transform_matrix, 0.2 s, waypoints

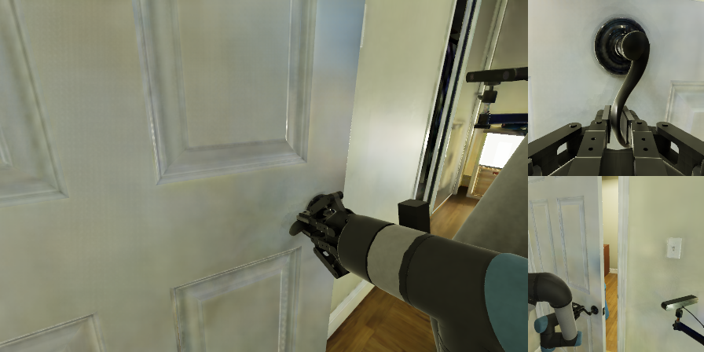R 607 183 143, 91 -35 -21, -21 2 -98, 11. Camera 407 526 357, 62 -71 -32, -75 -66 1
matrix: -0.348 -0.213 0.913 0.607 -0.936 0.019 -0.352 0.183 0.058 -0.977 -0.206 0.143; gripper: 0.011

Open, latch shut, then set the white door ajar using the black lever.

matrix: -0.324 -0.213 0.922 0.623 -0.944 0.010 -0.329 0.178 0.060 -0.977 -0.204 0.141; gripper: 0.000
